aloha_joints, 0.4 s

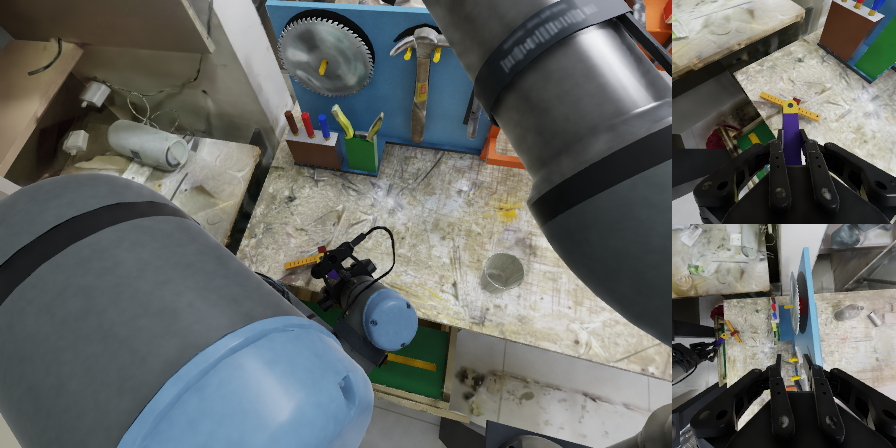R joints -56 -118 -56 -85 102 -50, 657 86 901, 5 28 -96, 99 -10 2, 35. L joints -116 -110 -156 3 124 -77, 279 140 519, 35 45 -82, 79 -61 0, 28. Camera 97 -13 1296, 35 22 -91, 23 -96 -14
[-2.026, -1.921, -2.717, 0.059, 2.167, -1.345, 0.32, -0.980, -2.055, -0.974, -1.482, 1.781, -0.874, 0.40]

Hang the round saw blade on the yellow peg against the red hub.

[-2.203, -2.125, -2.668, -0.151, 2.076, -1.935, 0.01, -1.058, -1.867, -1.242, -1.333, 1.818, -0.883, 0.85]
